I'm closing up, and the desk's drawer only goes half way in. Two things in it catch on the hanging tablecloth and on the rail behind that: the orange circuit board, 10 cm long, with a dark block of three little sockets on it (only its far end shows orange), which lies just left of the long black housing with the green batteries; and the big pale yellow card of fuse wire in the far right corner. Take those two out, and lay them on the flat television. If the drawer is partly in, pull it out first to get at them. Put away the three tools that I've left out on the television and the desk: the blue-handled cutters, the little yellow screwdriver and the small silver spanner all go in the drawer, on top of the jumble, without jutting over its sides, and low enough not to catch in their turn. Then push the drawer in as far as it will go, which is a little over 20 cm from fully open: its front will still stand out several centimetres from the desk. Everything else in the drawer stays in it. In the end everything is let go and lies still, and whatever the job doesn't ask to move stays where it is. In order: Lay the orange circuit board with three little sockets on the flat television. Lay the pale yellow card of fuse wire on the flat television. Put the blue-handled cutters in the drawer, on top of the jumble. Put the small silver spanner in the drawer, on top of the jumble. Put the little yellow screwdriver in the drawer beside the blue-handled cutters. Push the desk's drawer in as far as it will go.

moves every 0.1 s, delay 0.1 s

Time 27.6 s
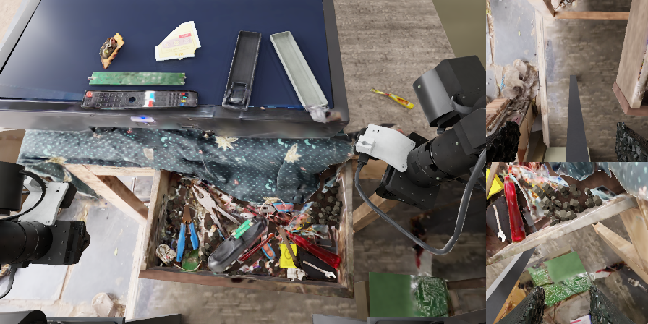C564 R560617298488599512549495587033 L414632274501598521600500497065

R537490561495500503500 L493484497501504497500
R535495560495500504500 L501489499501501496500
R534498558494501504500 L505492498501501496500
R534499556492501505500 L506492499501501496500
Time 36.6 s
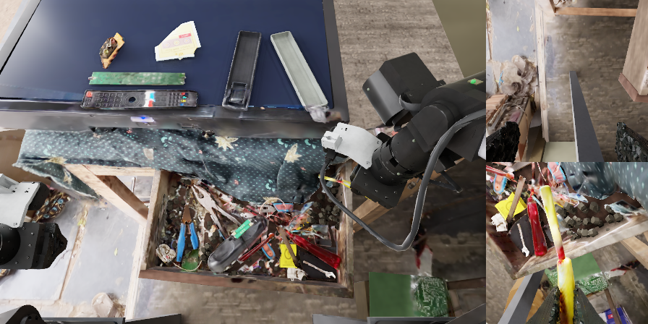C564 R543618293488599506553501585011 L410627272504598521600496496065

R414527502507507505490
R415533503505507504490
R414532504504506504490
R410525508506505506490
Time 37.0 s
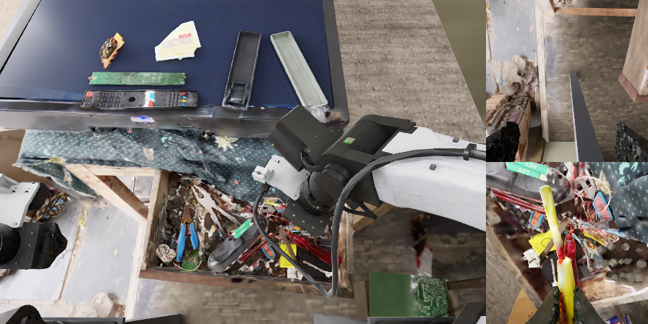C564 R519631285490599504550501586011 L410627272504598521600496496065

R406522509506504507490
R407524505506504506490
R409527502504503505490
R411528502505502505490
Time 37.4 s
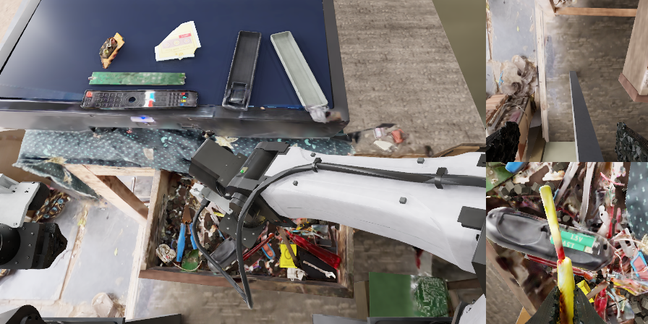C564 R494641284491599505549500587011 L410627272504598521600496496065

R413529503505502506490
R432534505505502507490
R450539507505501508490
R472541507504502506490
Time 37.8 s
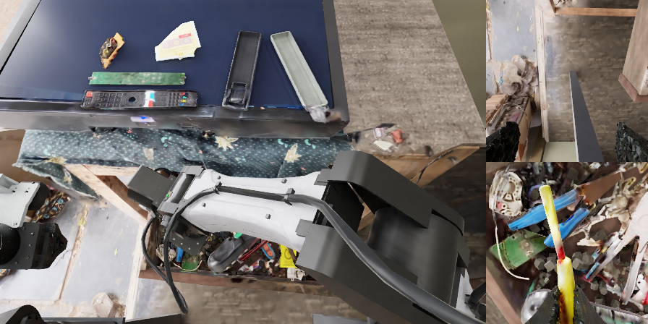C564 R471653283488599507546500589011 L410627272504598521600496496065

R479541507503502505490
R481531507504502505490
R482523507504502505490
R482516507504502505490
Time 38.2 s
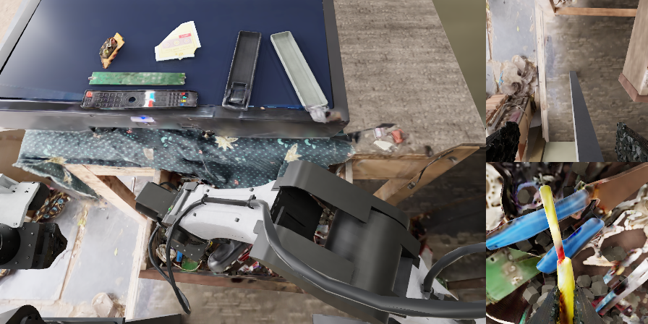C564 R471667282491599506547499589011 L410627272504598521600496496065

R482514506503502505490
R483509505503501505490
R486509504503501504490
R488509503502501503490
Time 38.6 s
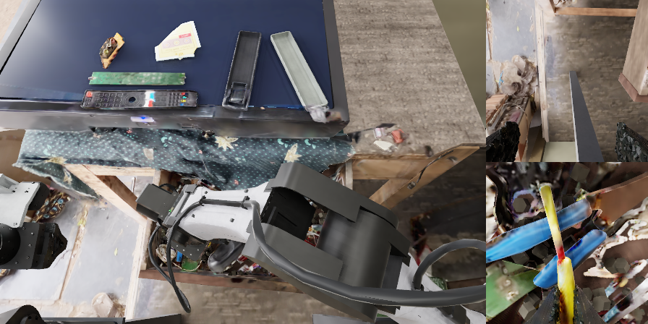C564 R470669283490599506547499588011 L410627272504598521600496496065

R489509503502501503490
R489509503502501503514
R489509502502501503514
R491508502502501503512
R492500501502501502500
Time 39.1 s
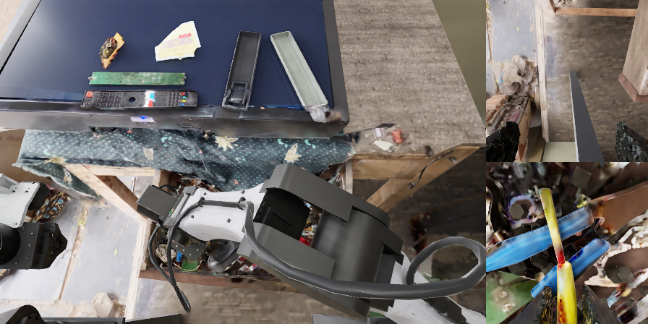C564 R469672283489599507547499588023 L410627272504598521600496496065

R492498501502501503500
R492498501502501503500
R501485498500500499500
R510472496499500496500
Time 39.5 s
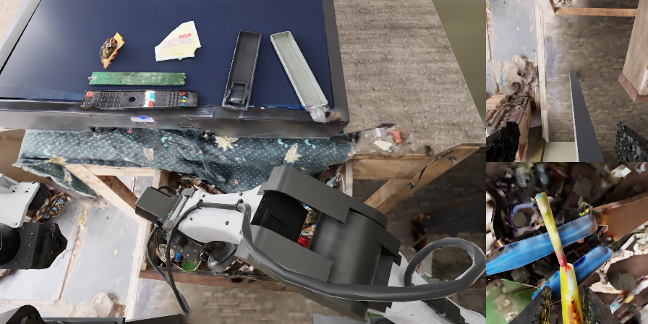C564 R468672284488599508548499588024 L410627272504598521600496496065

R510452498502500496500
R509432501505500497500
R518427492514496496500
R530432480522493494500
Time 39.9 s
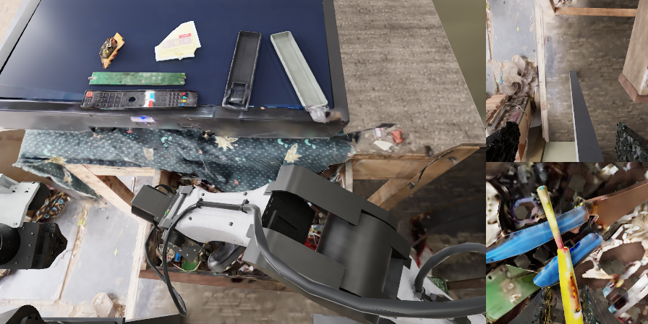C564 R468665284489599512547495588024 L410627272504598521600496496065

R552457459526490487500
R560478449528488484500
R564489447528488483500
R564489450529489485500
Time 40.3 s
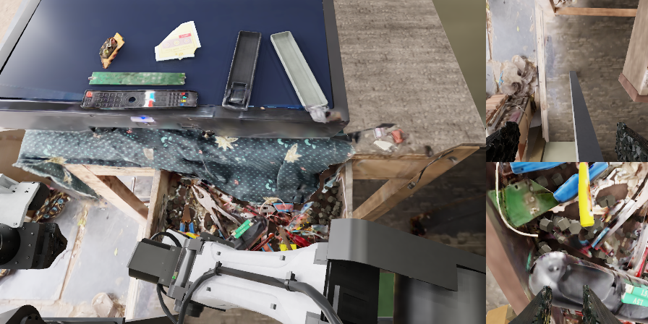C564 R483656267499595532531469590024 L410627272504598521600496496065

R554491455526489490500
R545495458523489493500
R531507472516492497476
R520518484510495500476
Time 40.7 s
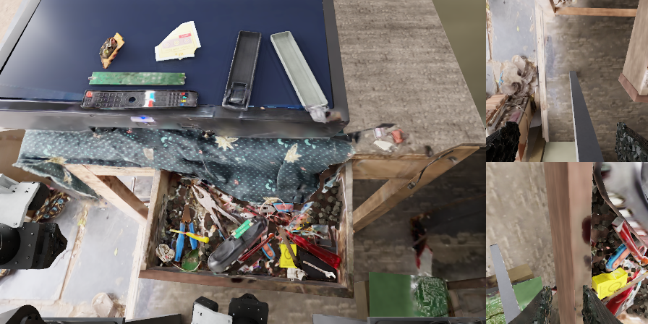C564 R500659248503585553509447584016 L410627272504598521600496496065

R517530499506499499492
R518537508504501498500
R518530510503501496500
R518522510503501496500
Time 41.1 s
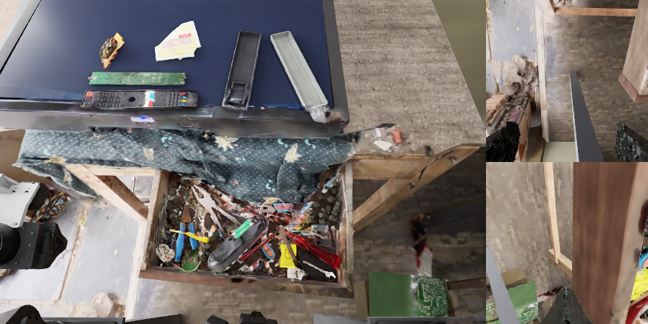C564 R504670245502582557505443582000 L410627272504598521600496496065

R515509509503501496500
R516501508503501495500
R515496508503501495500
R515495508503501495500
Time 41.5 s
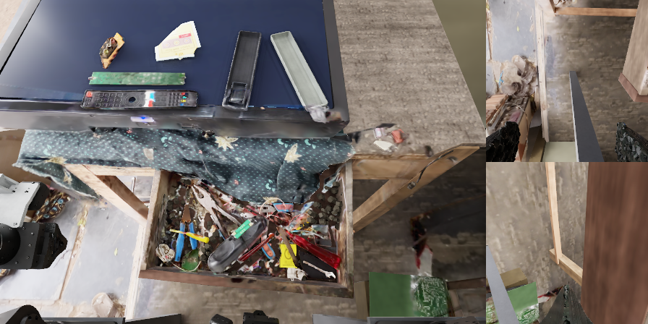C564 R505675245502582557505443582000 L410627272504598521600496496065

R515495508503501495500
R515495508503501495500
R514495507503501495500
R511496506502501496500
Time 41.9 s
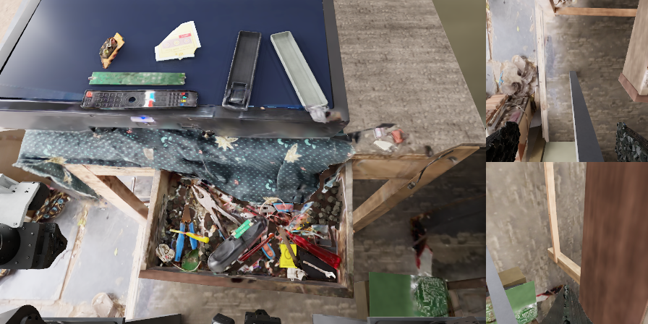C564 R506675245503581558505442581000 L410627272504598521600496496065

R508496504501500497500
R506496503
R503496502
R499496500
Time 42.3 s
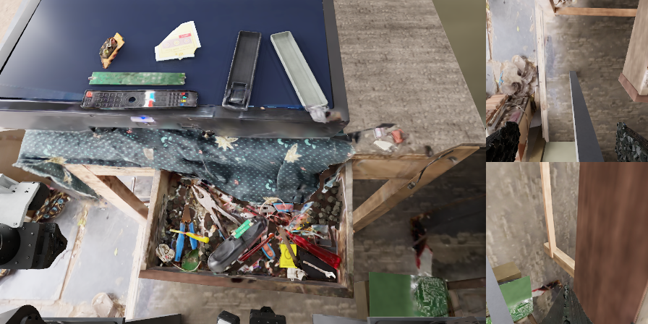C564 R509674247506580559503440580000 L410627272504598521600496496065

R497497499
R496497499
R496497499
R496498499
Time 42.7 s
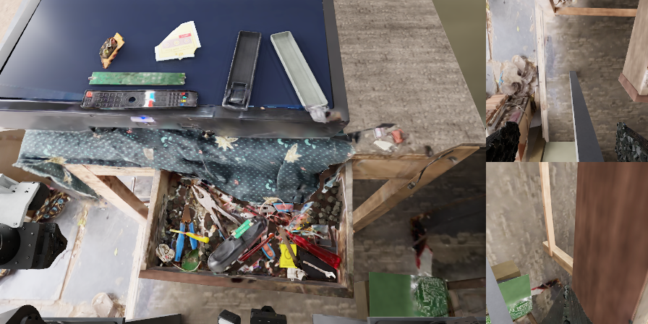C564 R509674247506580559503440580000 L410627272504598521600496496065

R498499499
hold
hold
R500498510
R502496521
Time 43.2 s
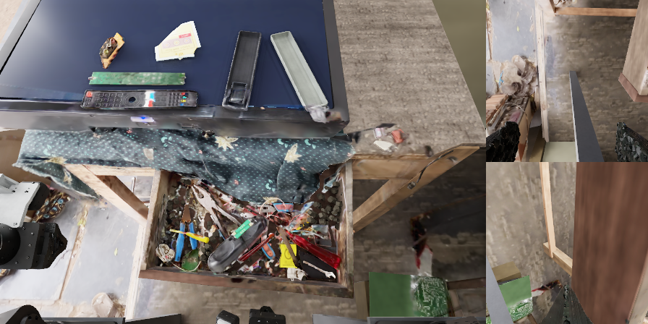C564 R509673247506580559503441580000 L410627272504598521600496496065

R502493533
R497492539
R492491540500498504500
R490490544503497505500
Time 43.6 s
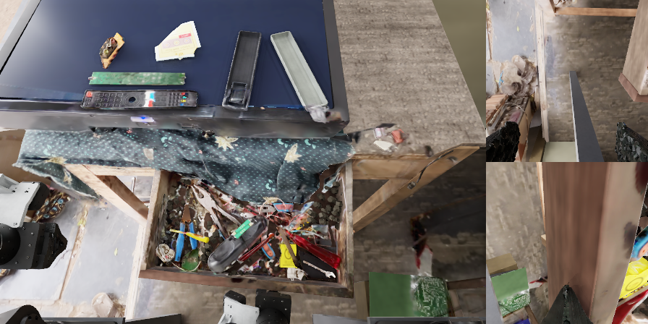C564 R513672255510583555502445583000 L410627272504598521600496496065

R492487557507499505500
R493483569513499504500
R495478578518500503500
R497476584521500503500
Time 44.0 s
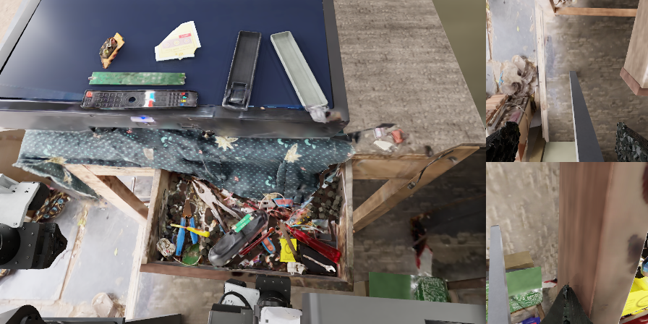C564 R513671259508590542501458591000 L410627272504598521600496496065

R497475586522500503500
R497475586522501503500
R497474587522501502500
R497474588522502502500
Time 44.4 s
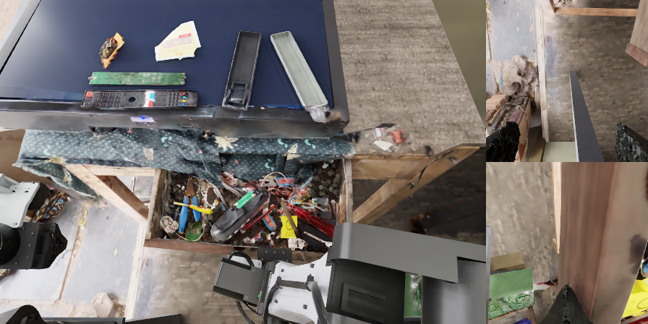C564 R514669272507591541500459591000 L410627272504598521600496496065

R496472589522502502500
R496470591523503502500
R495468593523504503500
R495467596523504504500
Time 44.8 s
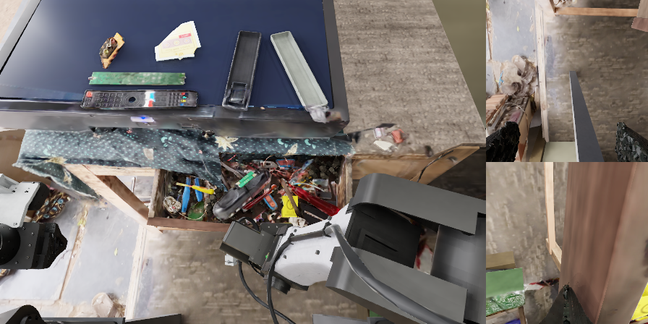C564 R515668284507591540498460592000 L410627272504598521600496496065

R494465598524505504500
R494464600524505504500
R493464599524505504500
R494464600525505504500
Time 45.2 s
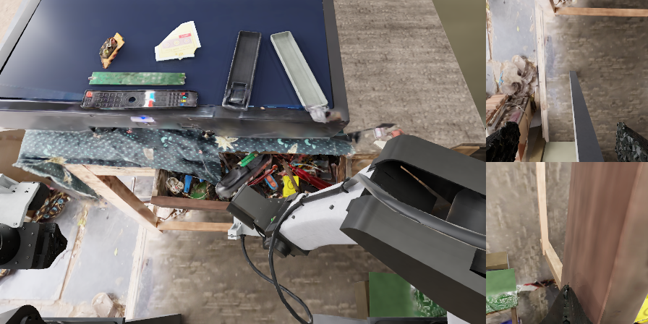C564 R516666295506592538497462592000 L410627272504598521600496496065

R493464599526505503500
R493464598527506503500
R493464596527506504500
R492465593528507505500
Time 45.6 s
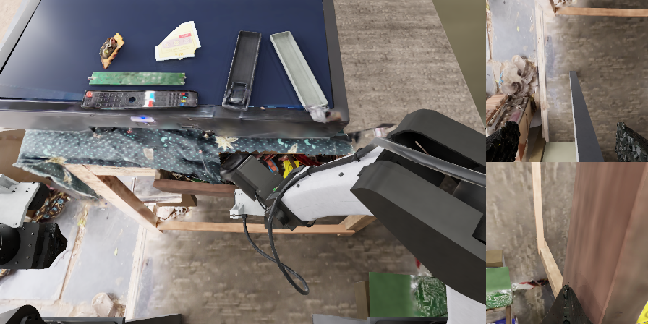C564 R517664304506593536496464593000 L410627272504598521600496496065

R491466586528507505500
R490468579528507506500
R490468577529507506500
R490468578530508507500
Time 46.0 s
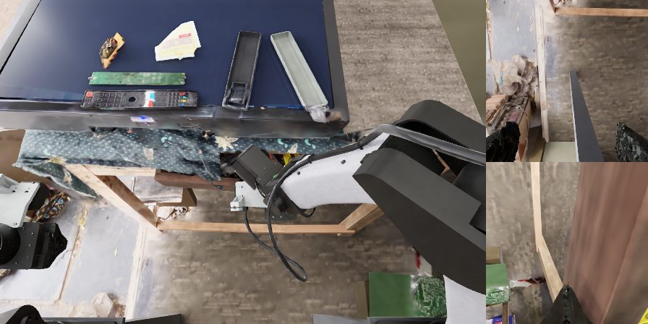C564 R518663307507593535494466594000 L410627272504598521600496496065

R490468578530508507500
R490468578530509507500
R490468578530509507500
R489468578530509508500
R489468578530509508500
R489468578530509507500
R489468578530509507500
R490468578530509507500
R490468578530509508500
R489468578530509508500
R489468578530509508500
R489468578530509508500
R489468578530509508500
R500500500500500500500
hold
R501499503
